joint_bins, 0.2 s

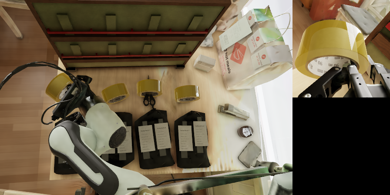R joints 34 89 56 -108 -27 186 86, 715 120 100, 59 64 -48, 80 -45 39, 23. Camera 469 -108 899, 28 -9 -96, 14 -98 13

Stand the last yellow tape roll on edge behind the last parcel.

133 126 119 126 148 143 159 20
